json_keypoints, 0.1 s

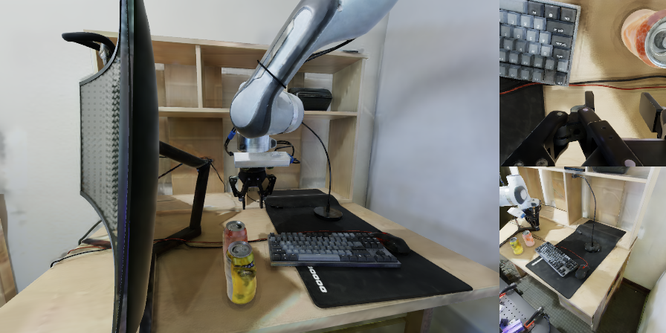R 545 296 157, 10 -2 -100, 2 100 -2, 50. Camera 13 388 367, 97 -15 -16, -15 -99 0
{"arm": {"points": [533.4, 298.5, 276.5, 544.1, 261.2, 157.8, 545.8, 330.7, 156.5]}}

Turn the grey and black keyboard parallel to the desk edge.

{"arm": {"points": [580.5, 236.1, 253.9, 582.6, 221.4, 134.0, 582.6, 249.8, 133.9]}}
